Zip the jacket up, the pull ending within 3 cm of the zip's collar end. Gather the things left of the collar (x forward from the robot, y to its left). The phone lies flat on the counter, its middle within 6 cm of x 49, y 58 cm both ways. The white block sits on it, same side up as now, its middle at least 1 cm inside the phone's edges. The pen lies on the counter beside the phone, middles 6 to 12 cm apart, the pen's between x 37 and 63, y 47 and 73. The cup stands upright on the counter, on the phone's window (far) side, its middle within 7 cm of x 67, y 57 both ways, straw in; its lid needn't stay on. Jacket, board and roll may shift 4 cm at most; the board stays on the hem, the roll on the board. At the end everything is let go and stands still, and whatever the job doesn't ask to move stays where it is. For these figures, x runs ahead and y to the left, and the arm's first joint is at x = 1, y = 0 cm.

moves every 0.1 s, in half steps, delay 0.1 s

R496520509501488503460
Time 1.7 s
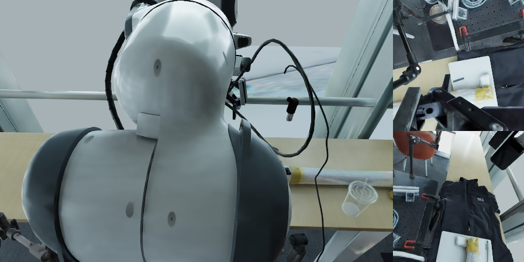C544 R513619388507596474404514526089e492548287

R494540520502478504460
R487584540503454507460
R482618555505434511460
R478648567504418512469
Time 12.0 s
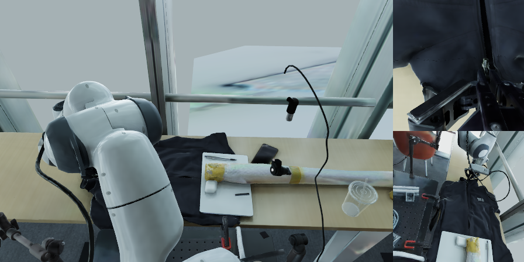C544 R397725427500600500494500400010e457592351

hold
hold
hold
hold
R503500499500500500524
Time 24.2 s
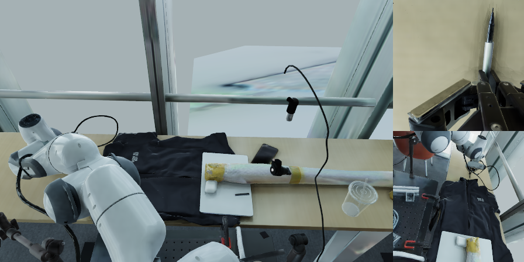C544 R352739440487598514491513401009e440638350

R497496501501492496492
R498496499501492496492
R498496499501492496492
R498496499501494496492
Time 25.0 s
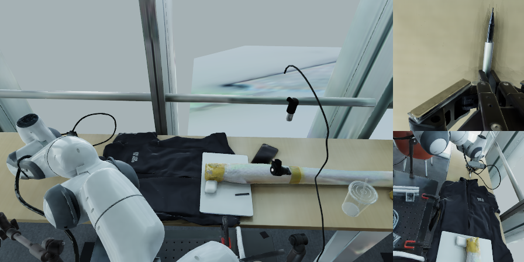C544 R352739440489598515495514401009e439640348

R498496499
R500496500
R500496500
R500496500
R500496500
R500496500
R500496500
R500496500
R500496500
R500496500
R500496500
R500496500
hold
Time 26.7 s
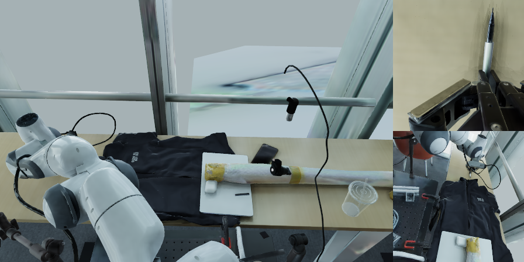C544 R351739440489598514495514401009e439640348

hold
hold
hold
hold
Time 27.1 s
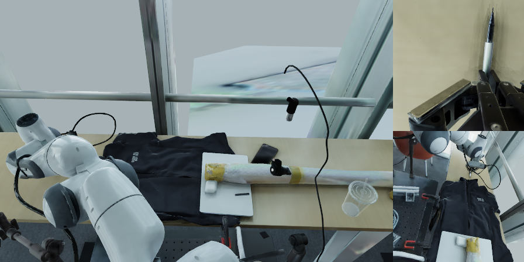C544 R352739440489598514495514401009e439640349

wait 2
R500500500500502500518
R500498500500502500518
R501488498500502500517
R503480499500502500507
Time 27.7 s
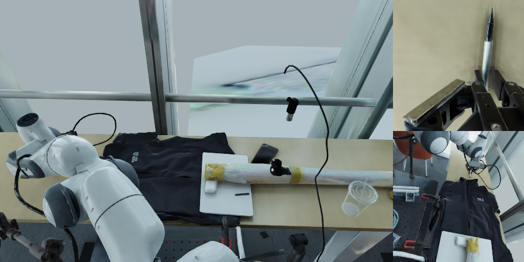C544 R352738440489598514494514401027e439638349

R525454502497506501500
R546430507496510499500
R593404520491522499500
R629386527487532498500
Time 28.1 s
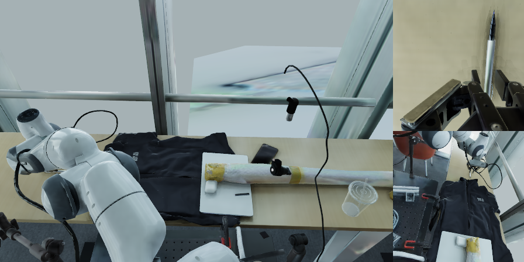C544 R355731443488598515489514402026e443628351

R660382531483540500500
R677386531480546501500
R685396524480548501500
R683406518478550500500
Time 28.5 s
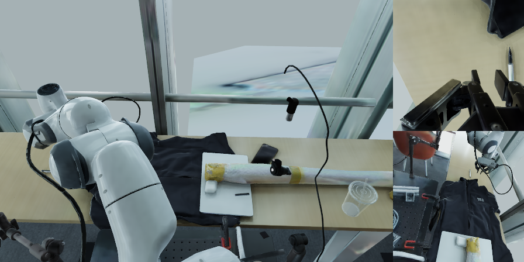C544 R379713454489599512467507406026e454609356

R680410513477552501500
R677412514478552504500
R675412513479552505540
R674414514478554507540
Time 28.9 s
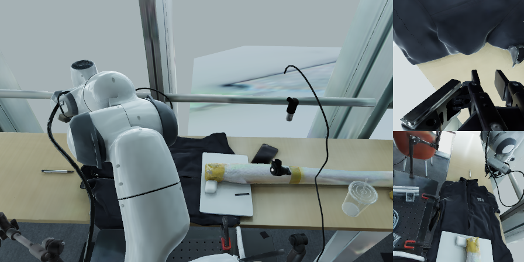C544 R404701459489599506445499416028e466596356

R674412512478554507540
R672412510479554510540
R669410508480554511540
R668408505479554513531
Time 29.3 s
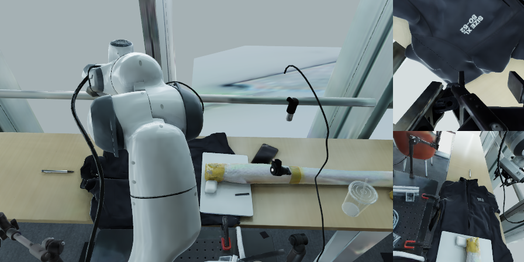C544 R432688464485599501424489436062e478586355

R666406501480552515522
R664406500482552516513
R662404496482552519500
R660402493484550520500
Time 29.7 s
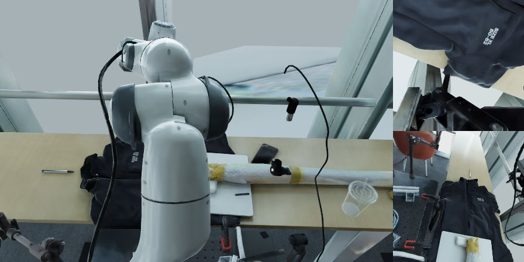C544 R460674467478597498410479462089e490580352

R658398489484550523500
R658396489486550524500
R654394486488548525500
R654392486488546525500
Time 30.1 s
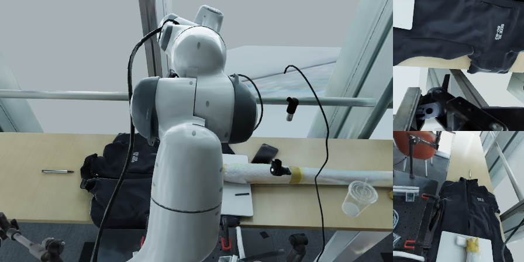C544 R488659465467594500406467489089e500575347

R653392481489546527500
R653392478493546529500
R652394472494546530500
R653396466496544531500
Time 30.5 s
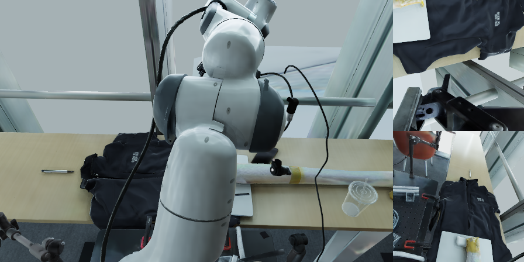C544 R514644461455589507412455515089e510572342

R655400460495544533500
R656404456496544534500
R659412451498546535500
R661418448500548536500
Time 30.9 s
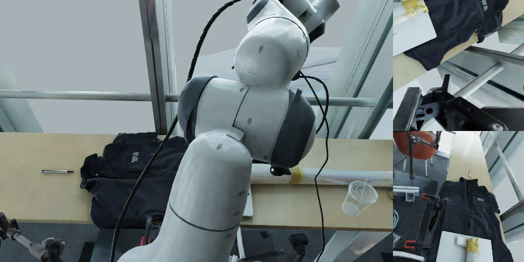C544 R544628453444580521430440539089e521570335

R665434443500552539500
R665444438501554542500
R668466435500558546500
R668486435500562550500
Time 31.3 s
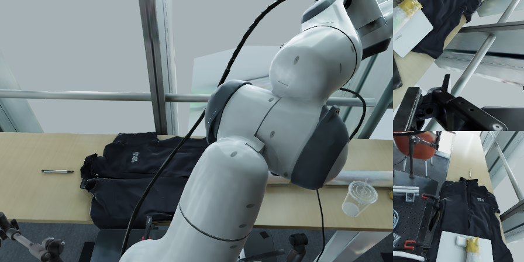C544 R569619444439569539454429554089e530570329

R668520435499566555500
R665542435498568559500
R658568435497570561500
R654584438497572561500
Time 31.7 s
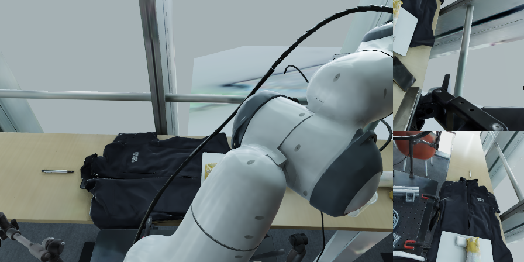C544 R596620431441553561496422563089e538572322

R643600435497572561500
R634608431496572563500
R621620425496572563500
R613626419496570563500
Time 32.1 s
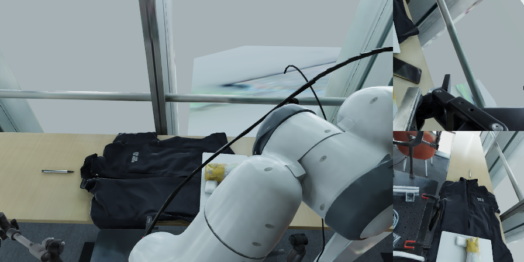C544 R623638416458535584550432554089e546575316

R599634415496568560500
R591638409496566560500
R576644406494564559500
R565648404495562557500
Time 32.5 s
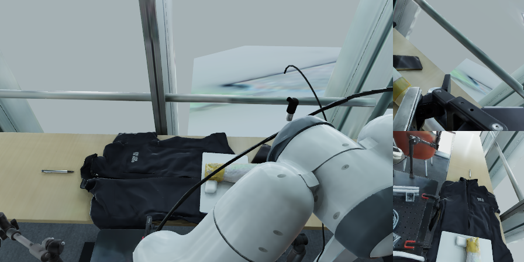C544 R637657402479529593580450533089e550578312

R552652402496558555500
R545656402497558554500
R532660406497554551500
R525662410498550549500
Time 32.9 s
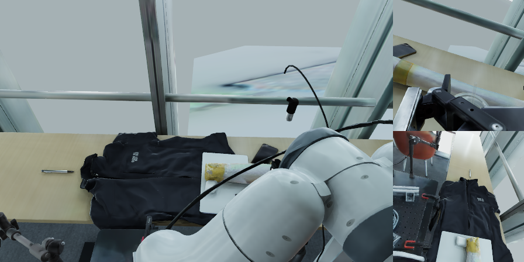C544 R645681384502530595597476505089e554582309

R516650431499540540500
R513638449499534533500
R513608477500522522500
R513582499501512513500
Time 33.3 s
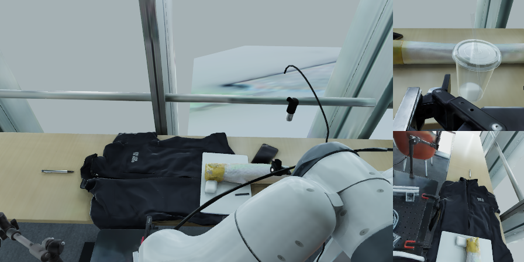C544 R646706369518534592598498481089e559588308

R515548513501504506500
R519524518
R524508521
R523504523
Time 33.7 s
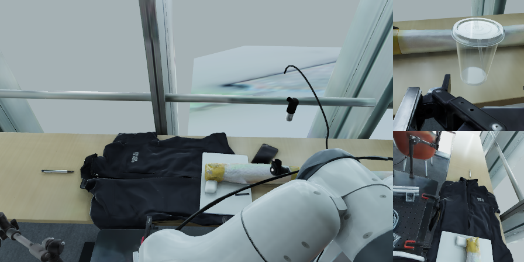C544 R645712368519535592598501479089e561592308

R521504522
R520506521
R518506520
R514508512
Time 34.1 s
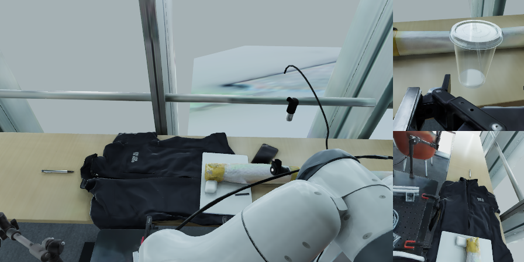C544 R647711369519535592598500479089e562592308

R508506506
R504504501
hold
R499496497
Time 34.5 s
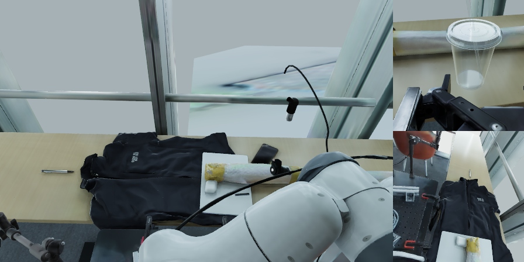C544 R648713371519535592598500480089e563594309

R499494497
R498494499
R497494501
R497494501
R497496501
R497496501
R497496501
R497496501
R497496498
R497496498
R497496498
R497496498
R496498499
